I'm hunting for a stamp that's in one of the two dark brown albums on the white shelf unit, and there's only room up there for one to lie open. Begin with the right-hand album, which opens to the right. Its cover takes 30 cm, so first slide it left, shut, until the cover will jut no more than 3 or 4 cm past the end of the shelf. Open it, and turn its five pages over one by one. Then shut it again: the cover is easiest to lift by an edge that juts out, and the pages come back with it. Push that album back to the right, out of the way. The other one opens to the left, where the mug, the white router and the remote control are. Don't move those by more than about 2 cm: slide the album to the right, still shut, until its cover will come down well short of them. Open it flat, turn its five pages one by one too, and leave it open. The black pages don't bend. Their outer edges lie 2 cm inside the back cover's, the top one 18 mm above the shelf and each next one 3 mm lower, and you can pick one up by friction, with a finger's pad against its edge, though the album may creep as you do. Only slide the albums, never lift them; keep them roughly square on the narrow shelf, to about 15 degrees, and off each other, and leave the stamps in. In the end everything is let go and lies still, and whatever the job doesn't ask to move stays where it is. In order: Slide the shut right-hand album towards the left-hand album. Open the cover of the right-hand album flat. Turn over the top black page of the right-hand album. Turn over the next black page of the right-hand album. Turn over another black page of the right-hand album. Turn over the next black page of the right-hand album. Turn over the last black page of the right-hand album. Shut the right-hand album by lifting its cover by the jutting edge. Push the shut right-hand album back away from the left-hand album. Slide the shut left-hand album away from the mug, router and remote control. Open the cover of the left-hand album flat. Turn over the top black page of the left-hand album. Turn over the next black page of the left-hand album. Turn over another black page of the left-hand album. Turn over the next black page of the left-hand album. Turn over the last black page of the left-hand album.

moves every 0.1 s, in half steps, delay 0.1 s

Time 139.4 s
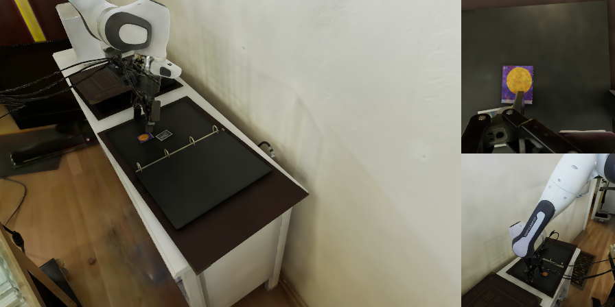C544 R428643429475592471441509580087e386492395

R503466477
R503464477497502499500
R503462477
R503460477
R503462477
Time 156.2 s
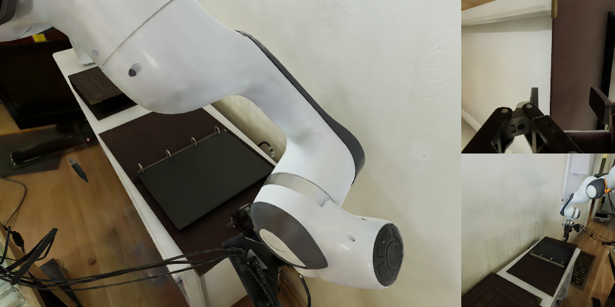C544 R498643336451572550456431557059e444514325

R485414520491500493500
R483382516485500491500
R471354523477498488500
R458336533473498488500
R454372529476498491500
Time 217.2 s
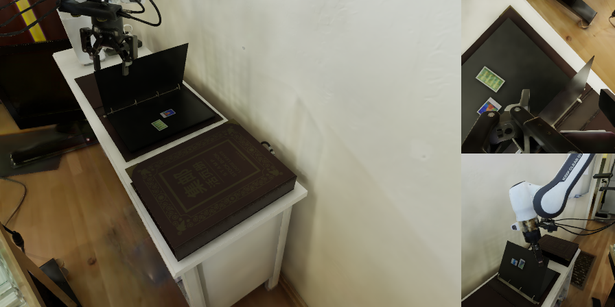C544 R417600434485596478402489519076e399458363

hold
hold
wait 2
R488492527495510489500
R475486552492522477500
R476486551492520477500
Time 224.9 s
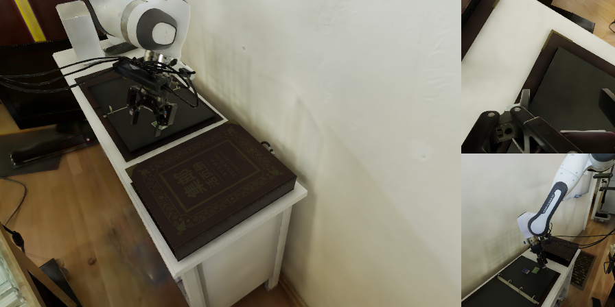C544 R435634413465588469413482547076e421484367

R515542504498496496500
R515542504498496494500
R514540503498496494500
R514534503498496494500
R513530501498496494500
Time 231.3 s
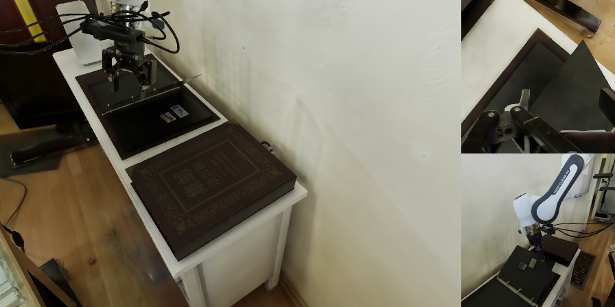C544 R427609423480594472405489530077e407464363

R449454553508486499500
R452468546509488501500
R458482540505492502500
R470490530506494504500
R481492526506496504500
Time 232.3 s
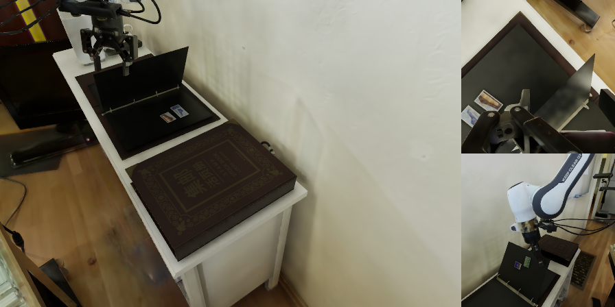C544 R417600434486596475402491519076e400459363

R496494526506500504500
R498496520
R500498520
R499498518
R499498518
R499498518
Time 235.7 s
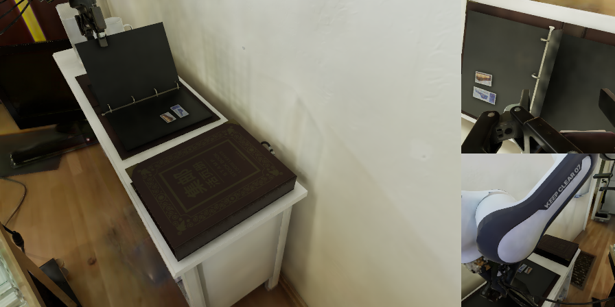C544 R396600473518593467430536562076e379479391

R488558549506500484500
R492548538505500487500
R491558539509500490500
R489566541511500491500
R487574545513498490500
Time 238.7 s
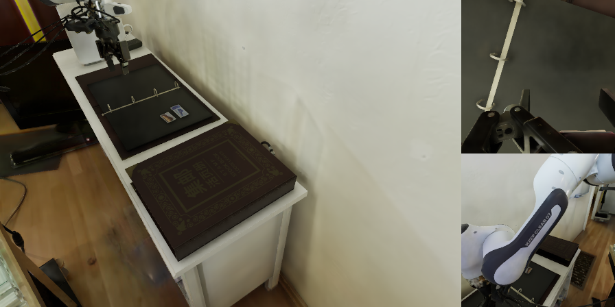C544 R402626481506597478420518558076e388496395

R527484416497496519500
R529482411497496519500
R529482405495496519500
R530482398496496521500
R522482414497498519500
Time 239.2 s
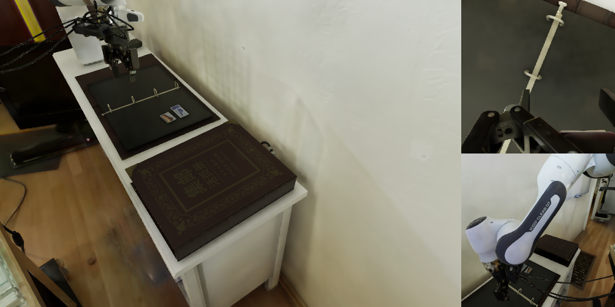C544 R410626468496597476417511555076e396490390

R521482413499496518500
R520482409497496519500
R523482401498496520500
R516482415499496518500
R519480413499496518500
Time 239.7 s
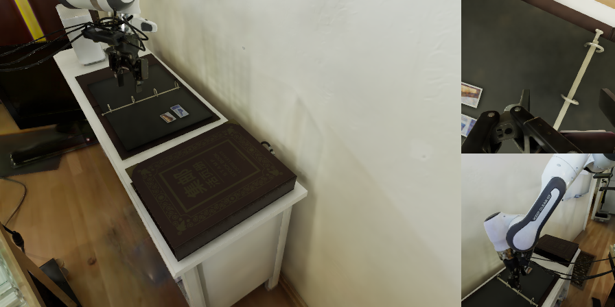C544 R417626454487595473415503552076e403485384

R519480412499496518500
R522482404498496520500
R515482418499496518500
R517482417497496519500
R519480412496496521500
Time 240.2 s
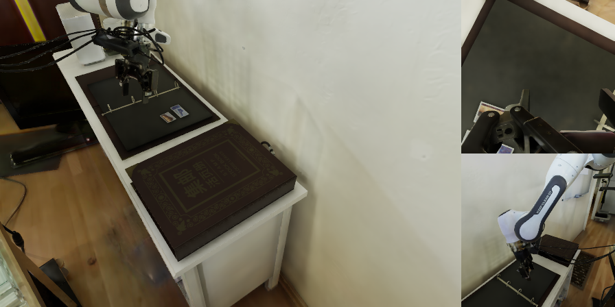C544 R424627440478593472413495550076e410483377

R520480409495494524500
R524486405496496521500
R528494403496496517500
R525498411495498513500
R517514423496498511500
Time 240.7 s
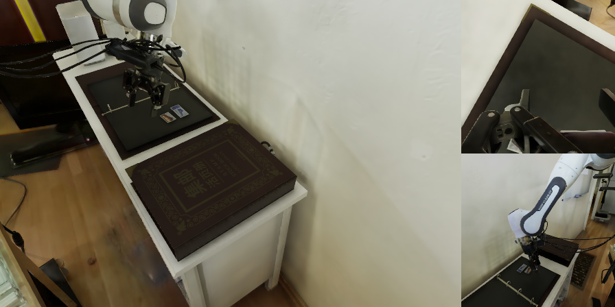C544 R432628426470591470413486547076e416482371

R511524439496498506500
R506530452495498504500
R504534463
R503528472
R504526483
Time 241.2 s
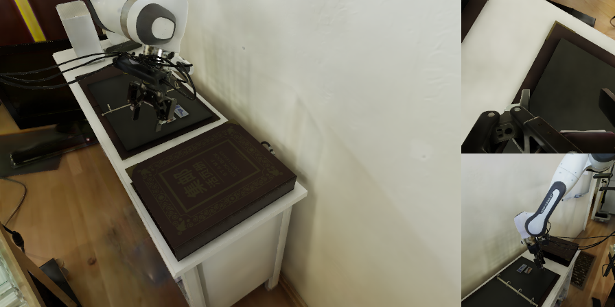C544 R435633417467589468413484547076e419484369

R502524490
R503522497
R502522499
R502522499
R504522498
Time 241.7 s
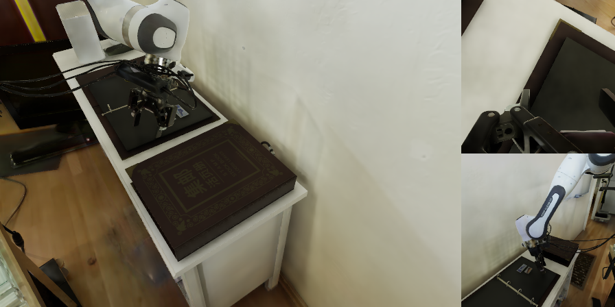C544 R435637416466589469414484548076e420487370

R504520498
R504514498
R506508498
R506504498
R506502498
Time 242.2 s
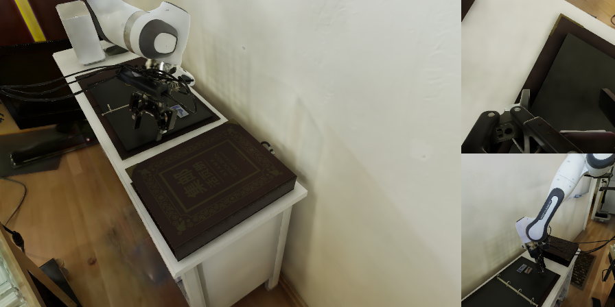C544 R435640416465589469414483548076e421489370

R503502497
hold
hold
hold
hold
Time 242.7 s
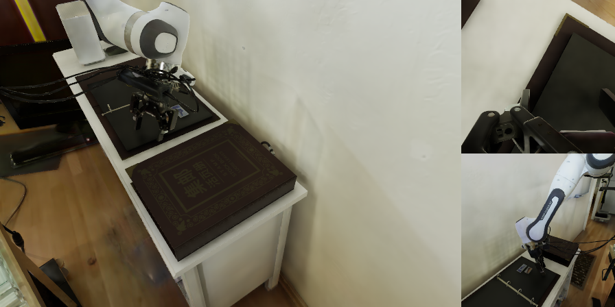C544 R435640416467589468413484546076e421489370

hold
hold
R497500503
R495504504
R496506506
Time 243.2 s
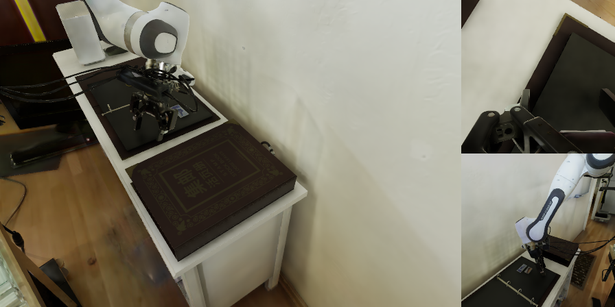C544 R435640416467589468413485547076e421489370

R498508505
R500510504
R502510504
R501510502
R503510501
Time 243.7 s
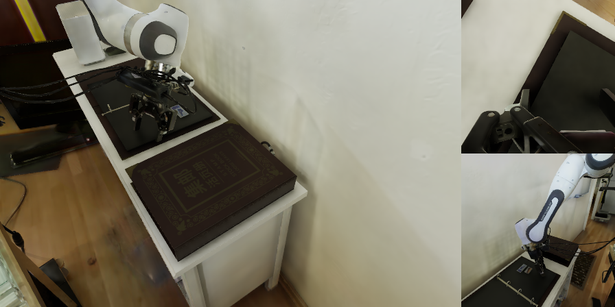C544 R434642416467589468413484547076e421490371

R503512501
R500500500
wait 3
R500502500
R500506500
R500508500
R500510500
R500512500
R500514500
R500518500
R500520500
R500520500
R500500500
hold
R500498500
R499496498
R499494498
R499492498
R498490496
R498488496
R496488495
R496488495
R498490494
R498492494
R498494494
R498498494
R498500494
R498502494
R498504494
R498506494
R498506494
R498506494
R498506494
R498506494
R498506494
R500500500
hold
R500498500
R500496500
R499494498
R499492498
R499492498
R495492504
R489492511
R487492516503496501500
R485492520
R486492517
R486492517
R485490515
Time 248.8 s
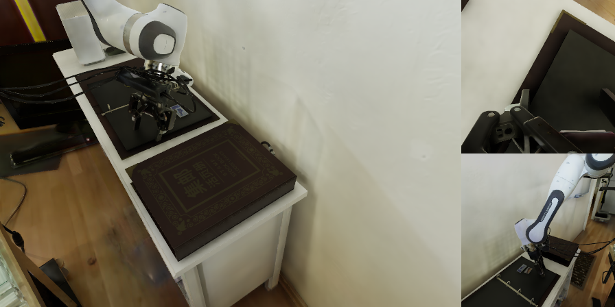C544 R434642417467589468413485546077e421490371

R484488513
R483486512
R481482511
R480478509
R479476507
R482472508
R482470508501496502500
R482470508
R482468508
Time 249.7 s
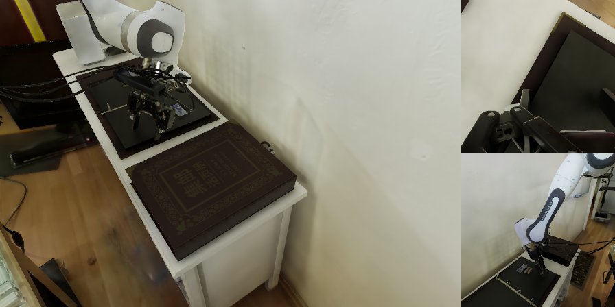C544 R433640417468589468412485546077e420489371

R482468508
R482468508
R482468508
R482468510501498502500
R482466510
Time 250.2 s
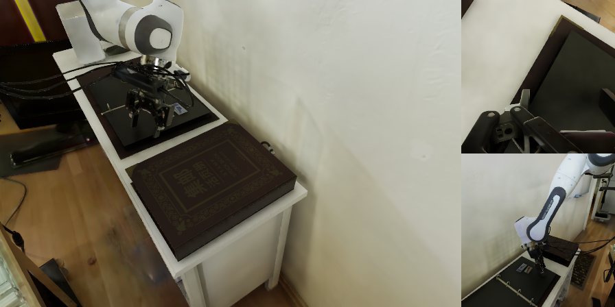C544 R433638417469589468412485545077e420487371

R482466510503498501500
R482466510
R481466511
R481468511
R481470511503498501500
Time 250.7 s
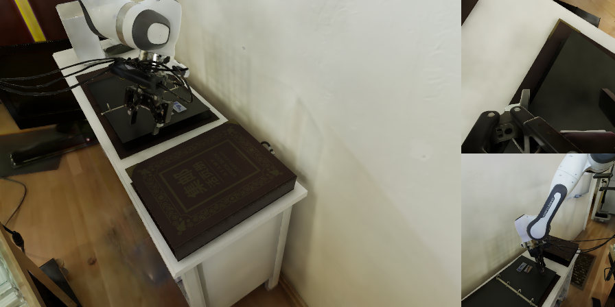C544 R433636417469590468412486544077e419485370

R481470511
R481470511
R481472511
R481472511503498501500
R481470511
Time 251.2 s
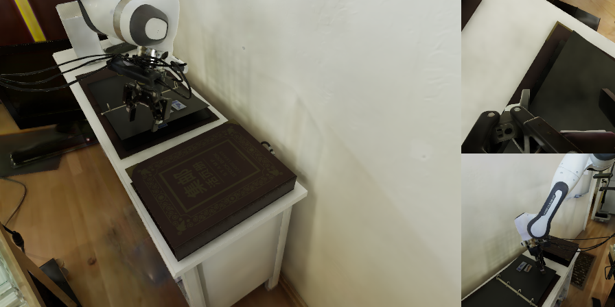C544 R433633417470590468411486544077e418483370

R479470511
R479470511503496501500
R479468511
R480468513
R480468513
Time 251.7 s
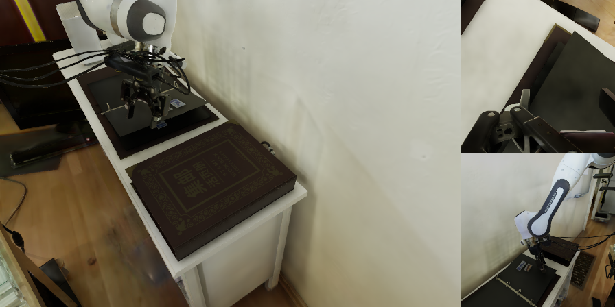C544 R432631418471590468411486543077e417480369

R480468513
R480468513503496501500
R478464514
R476462515
R477460517503496501500
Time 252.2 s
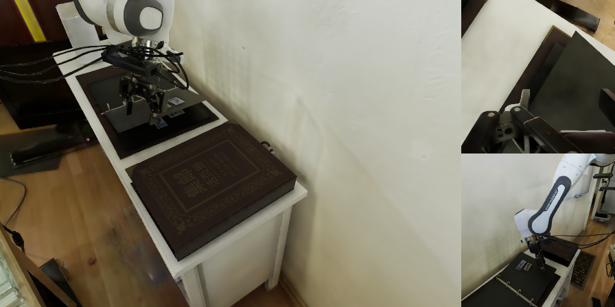C544 R432628418472591469410487542077e416478368

R475458517504494500500
R475458517504494500500
R476458519504494500500
R476458519504494500500
R477464517
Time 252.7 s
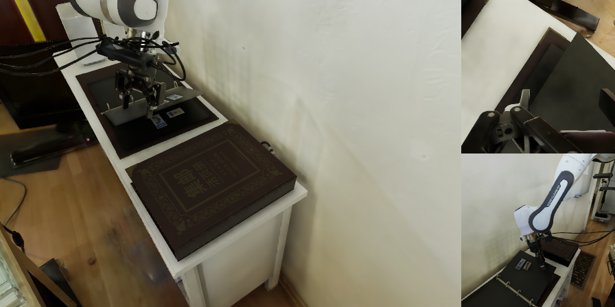C544 R431623420474592470409487540077e414474367

R477466518
R476466519503496501500
R475464522504494500500
R473462523504494500500
R473462524504494500500
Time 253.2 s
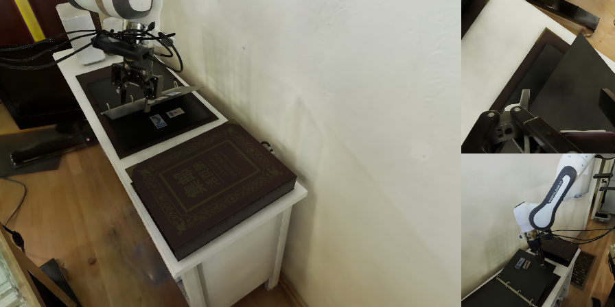C544 R430619421476592470408488538077e412471366

R473462524504494500500
R473464524504494500500
R473464524504494500500
R473466524504494500500
R472466525504494500500
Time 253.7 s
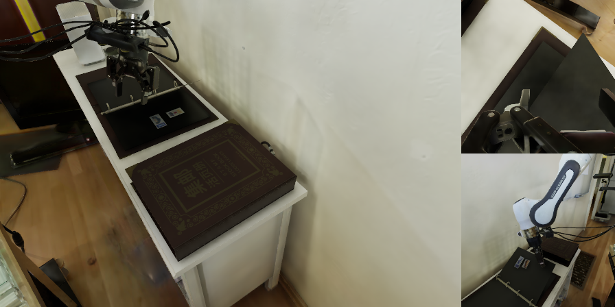C544 R428615423478593471407489536077e409468365

R475470522503494501500
R473472523503494503500
R473472524503494503500
R472472525503494503500
R471470528505494502500
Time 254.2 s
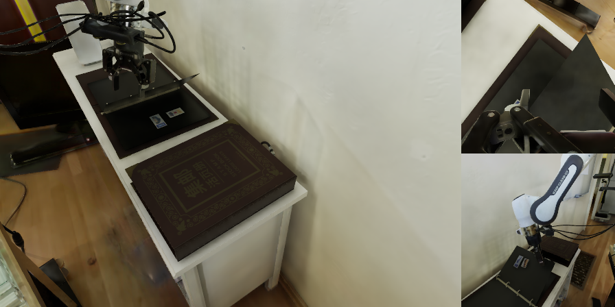C544 R427611425480594472406490533077e407465365

R469470529505494502500
R469470529505494502500
R469472529505494502500
R469472529505494502500
R469474529503494503500
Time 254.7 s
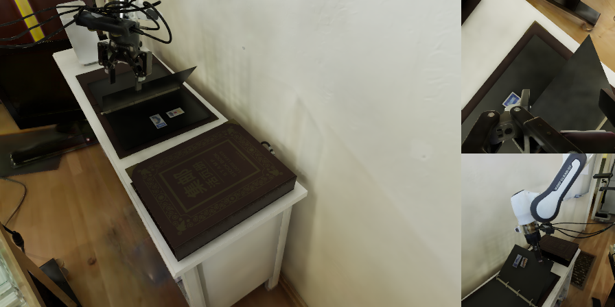C544 R425607428482595474405491531077e405463364

R469474529503494503500
R471478523503494503500
R471480523503494503500
R473480523503496503500
R477478523503496503500
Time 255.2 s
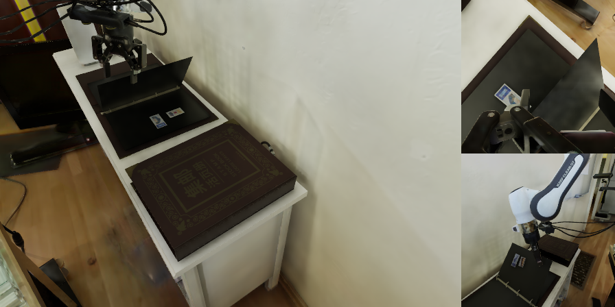C544 R422604431484595475404491527076e403462364

R482476523503496501500
R484472524504496500500
R485470526
R486470523504498500500
R488472523504498500500
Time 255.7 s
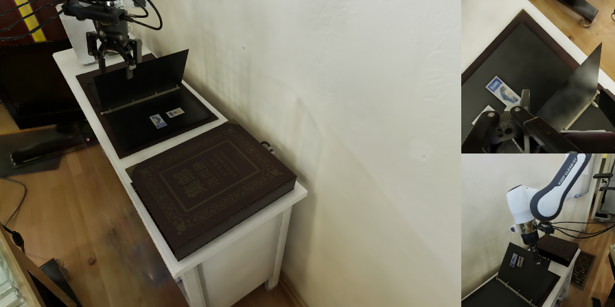C544 R418603435485596476403491524076e401461365

R487474521
R489474520503498501500
R489474520
R490476517503498501500
R493478514
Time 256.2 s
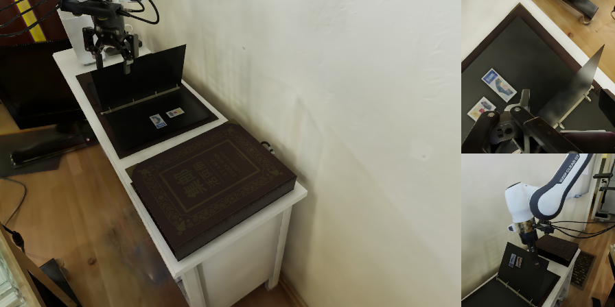C544 R417601438486596477403491522076e400460365

R495480509
R499482507
R498484505
R498484505
R498484505
R497488503
